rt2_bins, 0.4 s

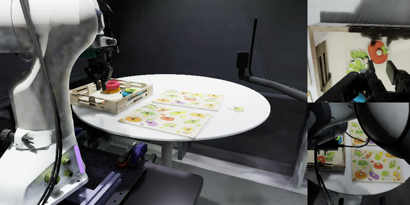R 492 208 81, 3 -6 -100, 5 100 -6, 26. Camera -346 -408 371, 86 38 -33, 40 -92 0

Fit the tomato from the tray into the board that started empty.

0 126 131 118 128 129 136 180
